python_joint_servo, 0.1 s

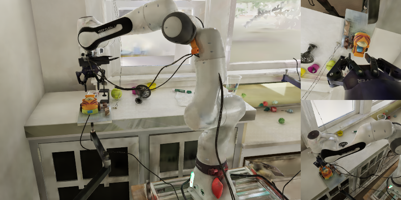R joints 16 15 31 -95 -10 110 41, 477 430 116, 5 0 -100, -15 99 -1, 59. Camera -773 439 523, 91 -23 -36, -24 -97 0
arm.servo_j([0.274, 0.266, 0.533, -1.660, -0.176, 1.921, 0.708])
arm.gripper.move(0.059)

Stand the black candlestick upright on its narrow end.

arm.servo_j([0.207, 0.207, 0.547, -1.713, -0.117, 1.900, 0.382])
arm.gripper.move(0.060)
